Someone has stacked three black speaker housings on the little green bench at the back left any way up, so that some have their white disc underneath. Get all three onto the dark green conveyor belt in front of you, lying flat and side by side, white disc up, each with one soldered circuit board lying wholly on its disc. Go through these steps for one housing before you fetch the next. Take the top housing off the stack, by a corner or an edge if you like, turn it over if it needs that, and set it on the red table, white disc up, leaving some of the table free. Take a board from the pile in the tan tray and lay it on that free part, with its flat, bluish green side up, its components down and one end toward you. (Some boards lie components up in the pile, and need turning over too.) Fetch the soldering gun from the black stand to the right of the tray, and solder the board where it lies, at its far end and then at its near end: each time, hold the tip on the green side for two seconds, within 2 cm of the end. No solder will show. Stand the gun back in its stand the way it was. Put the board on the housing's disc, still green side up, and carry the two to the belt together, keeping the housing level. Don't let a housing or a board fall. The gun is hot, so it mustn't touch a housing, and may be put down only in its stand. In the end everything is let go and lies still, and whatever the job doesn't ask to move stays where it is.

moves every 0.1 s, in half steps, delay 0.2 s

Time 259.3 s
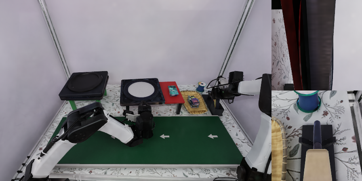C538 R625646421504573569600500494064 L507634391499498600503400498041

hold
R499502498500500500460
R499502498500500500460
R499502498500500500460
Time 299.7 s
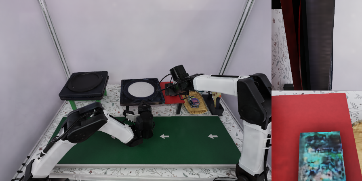C538 R554633418501571570600500499079 L507634391499498600502400498041

R501512511500494500500
R500510506498492499500
R501510502496492499494
R503510503496492499494
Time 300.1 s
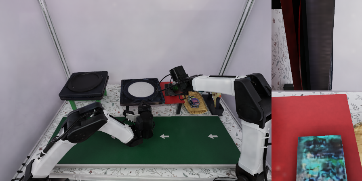C538 R554635420501571571600500499079 L507634391499498600502400498041

R503512503496494499488
R504510501496496499488
R500508500498496499488
R498504499498496499488
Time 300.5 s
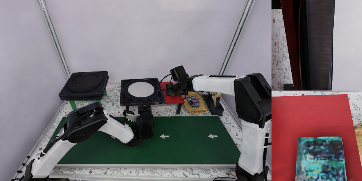C538 R555635420500571570600500500067 L507634391499498600502400498041

R498500499500498500488
R501500498500500500488
R501500498500502500488
R501500498500502500488
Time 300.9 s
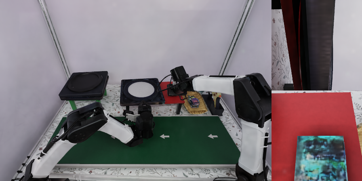C538 R554636420499572570600499502050 L507634391499498600502400498041

R501500498500502500494
R501500498500502500494
R501500498500502500494
R501500498500502500504
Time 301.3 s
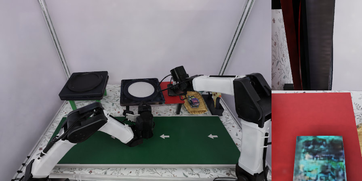C538 R554636420499572570600499502049 L507634391499498600502400498041

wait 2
R502478499
R502456499
R502430501
R502408501
R506400495
R505400489
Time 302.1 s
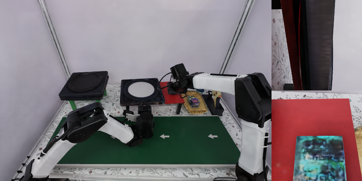C538 R554631421499572570600500502049 L507634391499498600502400498041

R486418483497496497500
R463432483497490497500
R441464480497484497500
R418492480493480496500
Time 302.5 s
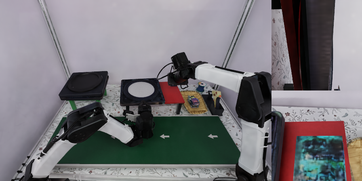C538 R553617423498570571600501503049 L507634391499498600502400498041

R407518483491476495500 L493500502
R408528487491476495500 L489500503498496499500
R410524488493474496500 L489500501
R407512489495474496500 L492500498
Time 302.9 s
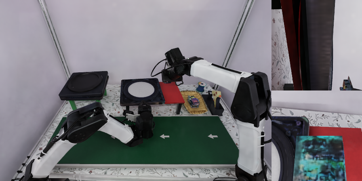C538 R541613422492570571599501511049 L507634391499498600502400498041

R403502490499472498500 L494498498
R401502489499472498500 L494498500
R404508486497472497500 L494498500
R403512488495472496500 L494496498
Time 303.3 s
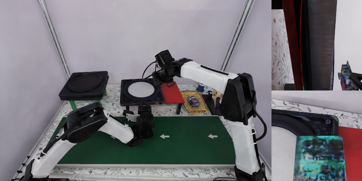C538 R528615422485570570598500520049 L507635391499499600503400499041

R410516488495472496500 L494496498
R417520486495474496500 L496494499
R443520483495478496500 L498492499
R459526484495482496500 L500494500
